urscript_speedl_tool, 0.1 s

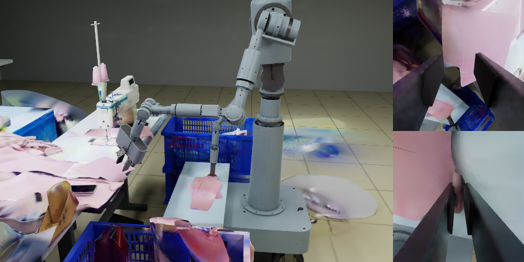R 101 1060 2111, -7 99 -16, 4 16 99, 11. L -323 692 1468, -39 86 33, -65 -51 57, 40. Base. Head 0 47. Camera 1088, 0 34 94, 100 0 0

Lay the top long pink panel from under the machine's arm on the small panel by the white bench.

speedl(in_tool([-0.006, 0.009, 0.020, -0.12, 0.02, 0.01]), a=5) # right
rq_move(255) # right
speedl(in_tool([0.000, 0.000, 0.000, 0.00, 0.00, 0.00]), a=5) # left
rq_move(139) # left
set_base([0.000, 0.000, 0.00])
set_head([0.00, 0.00])
